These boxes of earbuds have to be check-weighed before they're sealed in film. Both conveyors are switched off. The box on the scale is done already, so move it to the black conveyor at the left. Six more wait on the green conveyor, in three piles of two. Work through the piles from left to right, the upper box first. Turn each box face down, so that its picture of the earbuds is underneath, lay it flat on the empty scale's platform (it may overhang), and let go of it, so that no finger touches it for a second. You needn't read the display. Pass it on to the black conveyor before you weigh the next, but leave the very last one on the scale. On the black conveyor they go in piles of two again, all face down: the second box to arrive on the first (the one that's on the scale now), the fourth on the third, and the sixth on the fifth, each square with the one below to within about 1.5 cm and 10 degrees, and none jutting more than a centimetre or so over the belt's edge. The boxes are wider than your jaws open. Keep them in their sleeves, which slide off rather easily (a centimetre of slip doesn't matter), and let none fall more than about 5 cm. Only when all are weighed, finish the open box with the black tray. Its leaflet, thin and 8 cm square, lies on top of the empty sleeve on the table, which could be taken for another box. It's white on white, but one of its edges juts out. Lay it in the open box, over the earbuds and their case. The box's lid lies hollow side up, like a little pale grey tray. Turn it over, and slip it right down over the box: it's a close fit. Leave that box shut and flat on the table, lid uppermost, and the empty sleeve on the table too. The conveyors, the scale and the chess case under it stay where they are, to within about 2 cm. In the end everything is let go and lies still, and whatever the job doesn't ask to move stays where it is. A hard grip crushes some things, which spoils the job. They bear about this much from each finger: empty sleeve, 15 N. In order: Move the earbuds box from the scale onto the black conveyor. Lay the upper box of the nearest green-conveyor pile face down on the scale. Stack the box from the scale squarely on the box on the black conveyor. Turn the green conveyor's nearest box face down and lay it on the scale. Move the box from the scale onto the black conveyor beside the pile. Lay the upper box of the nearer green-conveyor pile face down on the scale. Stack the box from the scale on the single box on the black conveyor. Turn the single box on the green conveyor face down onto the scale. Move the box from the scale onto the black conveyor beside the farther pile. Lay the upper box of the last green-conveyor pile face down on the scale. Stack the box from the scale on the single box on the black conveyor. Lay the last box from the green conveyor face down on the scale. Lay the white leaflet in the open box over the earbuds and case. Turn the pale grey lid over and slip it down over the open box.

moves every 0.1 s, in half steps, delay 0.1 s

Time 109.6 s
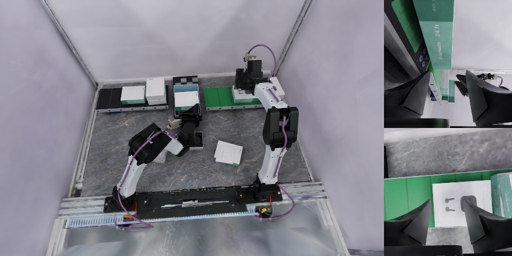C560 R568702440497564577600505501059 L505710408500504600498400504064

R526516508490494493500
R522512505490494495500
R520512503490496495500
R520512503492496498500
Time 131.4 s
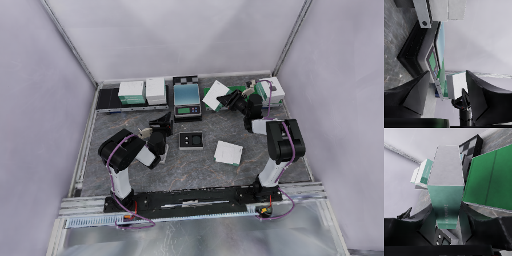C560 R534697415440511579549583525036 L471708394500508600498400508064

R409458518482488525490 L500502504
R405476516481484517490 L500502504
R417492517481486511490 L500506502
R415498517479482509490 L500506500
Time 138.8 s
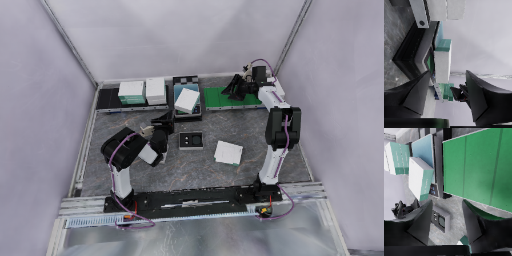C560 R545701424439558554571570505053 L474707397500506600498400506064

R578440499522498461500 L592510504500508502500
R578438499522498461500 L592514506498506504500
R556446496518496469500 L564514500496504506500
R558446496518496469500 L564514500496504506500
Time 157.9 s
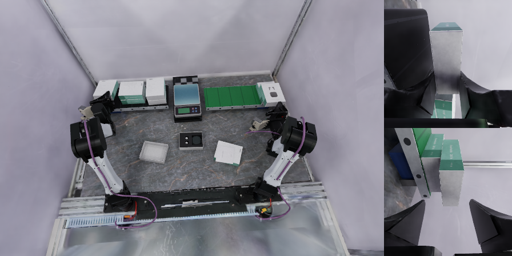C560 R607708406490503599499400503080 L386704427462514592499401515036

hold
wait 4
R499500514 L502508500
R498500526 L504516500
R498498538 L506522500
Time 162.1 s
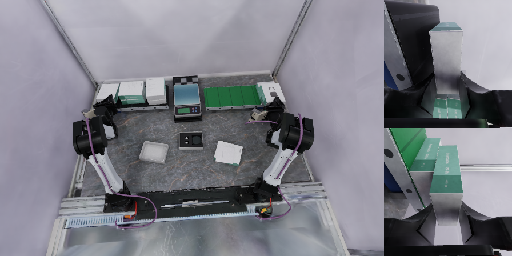C560 R607706417490504599500400504036 L388710427463515592499401515043

R500498500500500500465 L502508500
L502508500
L502508500
L502508500
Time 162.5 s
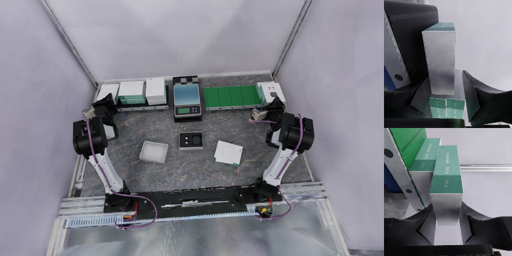C560 R607706417490504599500400504036 L388710427462514592499401515052

L502508500
L502508500
R500478500 L502508500
R500458500 L500508500
R492444499499500514490 L507508478492500498500
R484432497500502530490 L515506455486500495500
R456432497503502540490 L522500435482500495500
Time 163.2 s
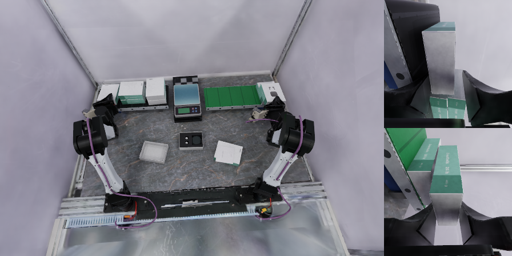C560 R607704417490507599505400508036 L388711425463516591498401517052

R430438496505502544490 L527492426478500493500
R442454496506502532490 L519484449486500497500
R440470490504504530490 L533476452494504498500
R447482485502508528490 L545478449498508498500
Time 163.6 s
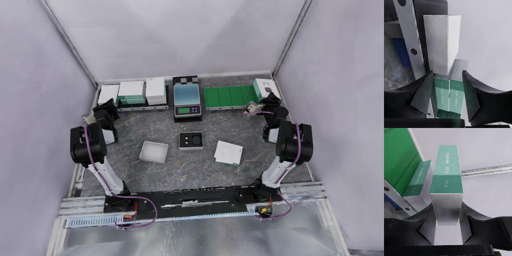C560 R596698418487506599520402508036 L392709417463523590496403523052

R435482482502510530490 L560486434498510498500
R445472485507506522490 L547482449500508498500
R445464485511508523490 L552480465506508498500
R447464485510510525490 L560488478506510498500
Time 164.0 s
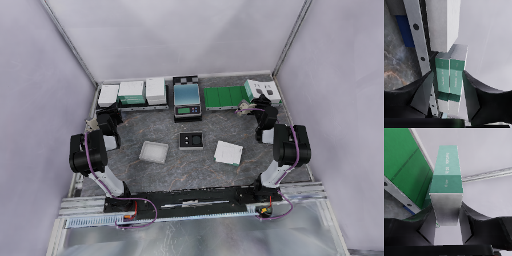C560 R585700417486508599532406512036 L400707409468524592497403524052

R433466484508512529490 L576500475506512496500
R447466485511508523490 L553492481508508497500
R451464485510510525490 L553478483512504497506
R455464485510512527490 L555472485516504497506
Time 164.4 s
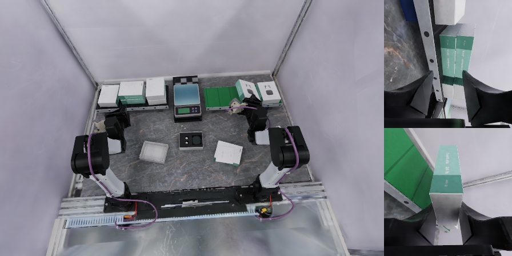C560 R572699416486508599541410514036 L412710406475525594498403525053

R439464486510512531490 L575476481516506497500
R447460489510508525490 L557478486514504497500
R446456493512508527490 L551476487512502497500
R450450497514512529490 L551476487514500497500
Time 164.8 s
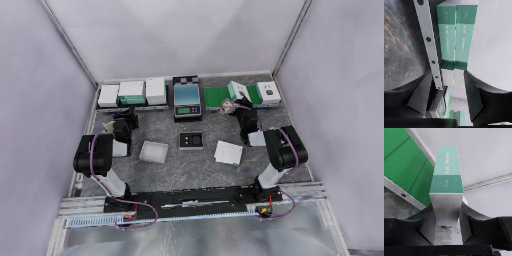C560 R561701414486511598550415517036 L424710404481522596500402522058

R434442500516512533490 L567482482512502497500
R436440504516508529490 L559484484512504495500
R468446506513510553490 L555486483510502495500
R501458508505514574490 L555490483510500495500
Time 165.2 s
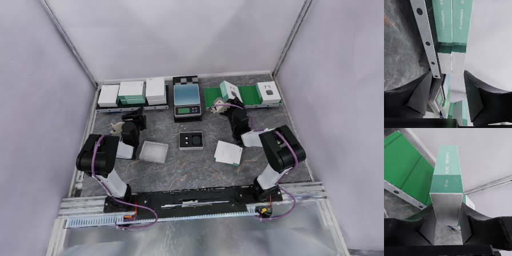C560 R550698413486509599558420515036 L435708402486518597501402518058

R514466507502514594490 L571496480508502495500
R514460507505512582490 L557502486506502494500
R511448509508510589490 L551506487504500496505
R507442508510508595490 L549508487504500496505
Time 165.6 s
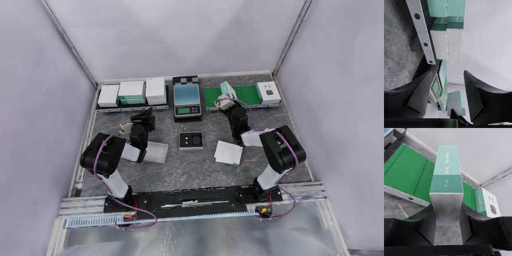C560 R550701413489512599581444515036 L447707400492514599501401514058

R505440508509508605490 L565508484506502496500
R503440508510506591490 L561506486504504496500
R499442508510504593490 L557502488506502494500
R496446508510504597490 L559496492508500495500
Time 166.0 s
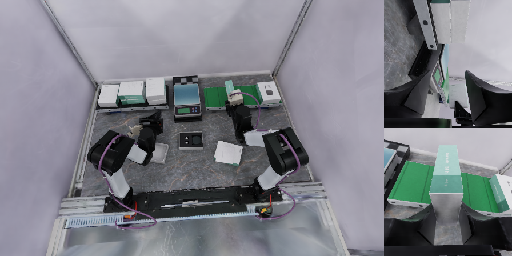C560 R552701413492511599598480510036 L458709397497513599502401513062

R498448508509504605490 L573494491508502493500
R498446506510502591490 L564492496508502495500
R500446504509504611490 L534484506508498493500
R498448502506504633490 L505482512506494492500
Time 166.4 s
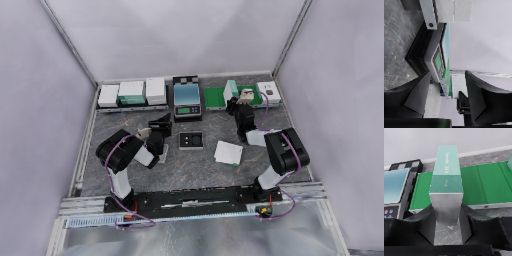C560 R551700414492511599596526505036 L471710394502511599502401511062

R470450504509508619490 L493488514504492494500
R440452504512512595490 L495490512504494494500
R424458503514514567490 L497490512502496496500
R412462504513512551490 L499492512502496496500
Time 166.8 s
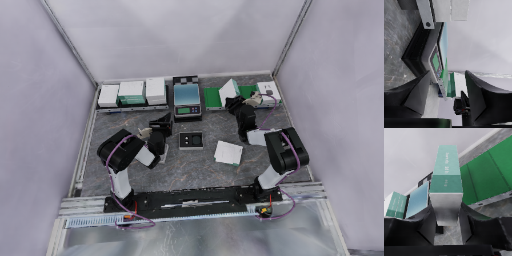C560 R547700413493511599577564498036 L470709394500510600501400510062

R419452513515514545490 L499494510
R427442519517516543490 L498500506
R447444519518514537490 L496504502
R445452515516514535490 L498506500
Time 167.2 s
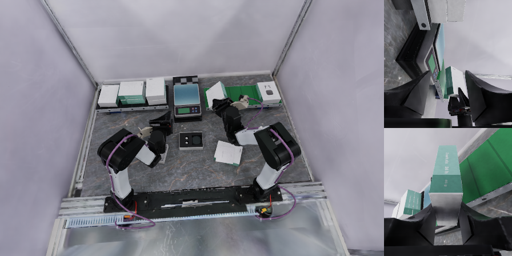C560 R531701413493512599566575496036 L470708395499508600499400508062

R441456514514514537490 L498504500
R425456515514512539490 L498504500
R439456512514510533490 L498504500
R441458510512510533490 L500504500
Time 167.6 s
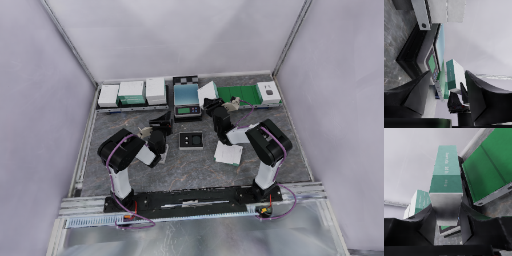C560 R518700414494511599555583495036 L470708395499508600499400508062

R443464510510512535490 L500504498
R427466513510512537490
R437472510508508531490
R437480508506508532490
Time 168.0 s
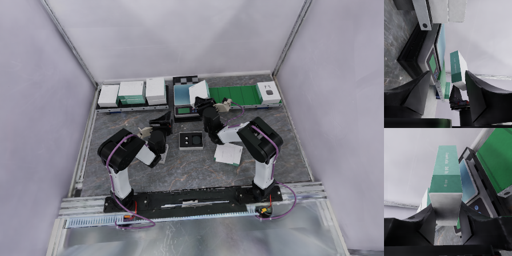C560 R508699414495509600546589495036 L470708395499509600499400509062

R447486507504510534490
R445486511504510536490
R460486505504508530490
R474494504504508534490
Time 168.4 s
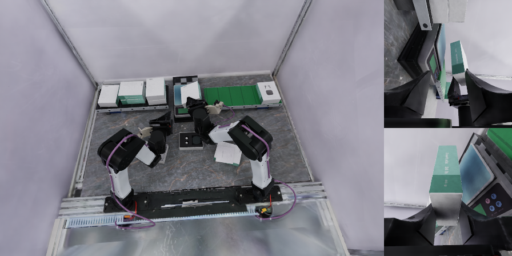C560 R498700414496509600536593493036 L470708395499509600499400509062

R488498507504508538490
R487502509503508540490
R490492507506506534490
R492482505508506535490
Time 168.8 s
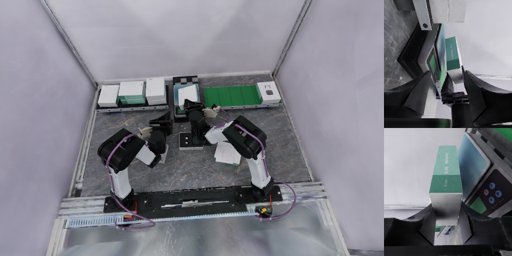C560 R495707414497513599525596488036 L470708395499509600499400509062

R494472508510506535490
R496474508510506535490
R496480508510506533490
R496482506510506533490
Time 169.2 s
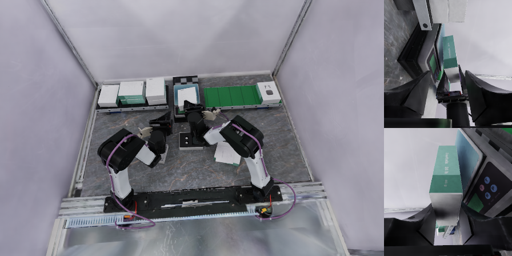C560 R495708415497513599515598487036 L470708395499509600499400509062

R496484506510504533490
R496480506508504527490
R498478506509502521490
R498476504509502515490
